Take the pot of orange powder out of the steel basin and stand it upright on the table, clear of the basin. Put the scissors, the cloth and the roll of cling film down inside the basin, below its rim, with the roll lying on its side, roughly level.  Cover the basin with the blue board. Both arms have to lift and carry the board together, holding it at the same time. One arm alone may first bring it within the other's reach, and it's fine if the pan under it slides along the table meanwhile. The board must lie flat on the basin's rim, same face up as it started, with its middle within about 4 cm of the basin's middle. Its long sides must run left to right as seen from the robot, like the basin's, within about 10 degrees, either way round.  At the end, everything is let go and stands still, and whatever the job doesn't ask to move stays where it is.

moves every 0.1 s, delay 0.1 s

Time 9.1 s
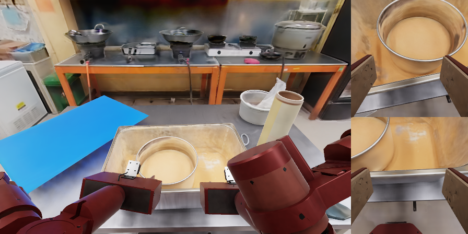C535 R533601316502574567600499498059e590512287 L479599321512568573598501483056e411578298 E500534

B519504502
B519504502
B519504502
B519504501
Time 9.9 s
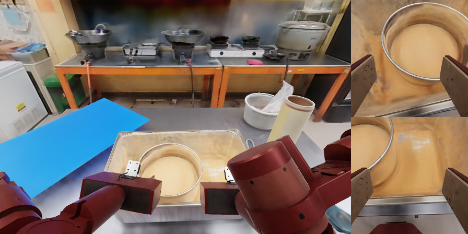C534 R531600315502574567600499498059e588511286 L476598321512568573598501482056e408576297 E500534

B519504502
B519504502
B519504501
B518504502
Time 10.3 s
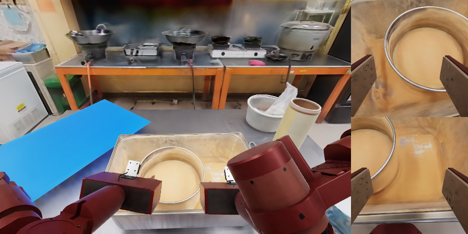C535 R531602316503574567600499497059e588513287 L477601322513568573598501482056e409579298 E500534

B518504502
B518504502
B519504502
B519504502
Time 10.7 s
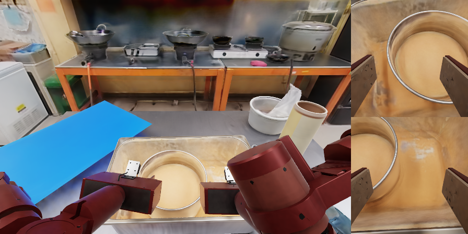C535 R533604311502574567600499498059e590515282 L478602316512568573598501483056e410580292 E500534

B519504502
B519504501
B519505501
B519505502
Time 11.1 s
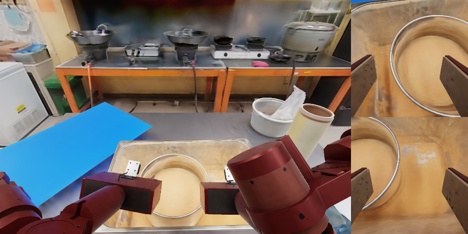C535 R530602315502574567600499498059e587513286 L475601321512568573598501482056e407579297 E500534

B519505502
B519504502
B519504502
B519504502
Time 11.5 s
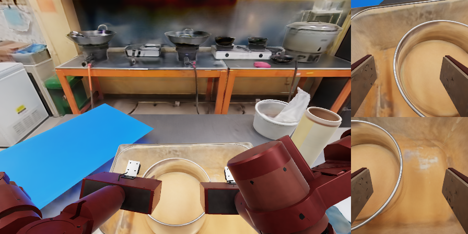C535 R533600318502574567600499499059e590511289 L479599322511568573599501483056e411577298 E500534

B519504502
B519504502
B519504501
B519504501
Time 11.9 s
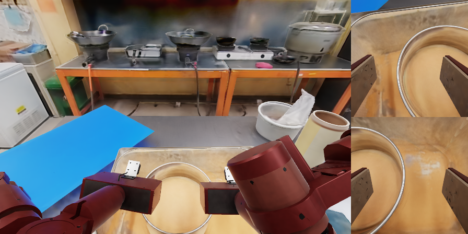C535 R528603311503574567600499497059e585514282 L474602317513568573598501482056e406580294 E500534

B519504502
B519504502
B519504502
B519504502
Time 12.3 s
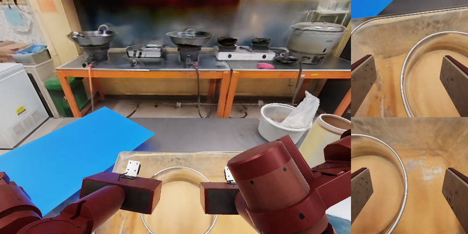C535 R530604317502574567600499498059e587515289 L476602323512568573598501483056e408580299 E500534

B519505502
B519505502
B519505501
B514503501
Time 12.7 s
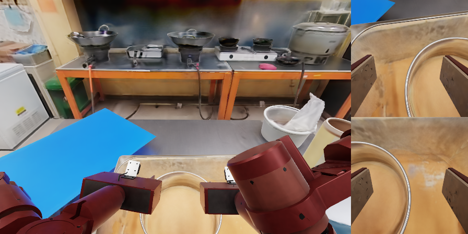C535 R532603313503574567600499497059e589514283 L478602319513568573598501482056e410580295 E500534

B509502501
hold
hold
hold
